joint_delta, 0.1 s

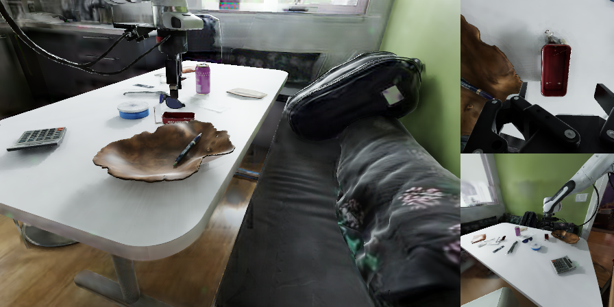R joints 11 41 -7 -90 7 132 46, 698 56 108, 0 0 -100, 72 70 0, 88. Camera 263 -506 317, 67 54 -50, 64 -76 4

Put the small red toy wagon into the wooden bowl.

R499500500498500502498500
